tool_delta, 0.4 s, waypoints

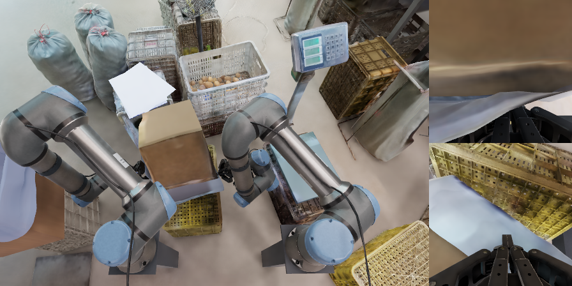R -6 1239 471, -65 76 3, 28 28 -92, 1. L -322 1240 382, 70 68 -22, 26 -53 -81, 1. Camera 1733, -2 88 47, 100 2 0

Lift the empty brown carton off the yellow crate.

R489486488500499500501 L513503486499499501501
